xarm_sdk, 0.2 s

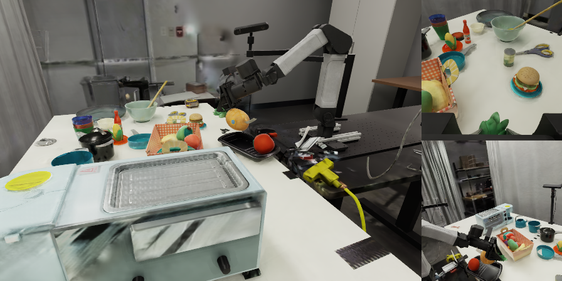R 389 -187 140, 63 -63 -45, -71 -71 -2, 30. Camera 758 749 441, -30 -87 -40, -94 33 0
arm.set_servo_cartesian([388.8, -186.9, 140.2, -177.8, -63.1, -47.1])
arm.set_gripper_position(339)

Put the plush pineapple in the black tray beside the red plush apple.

arm.set_servo_cartesian([382.3, -188.7, 123.2, -170.6, -67.6, -53.1])
arm.set_gripper_position(0)
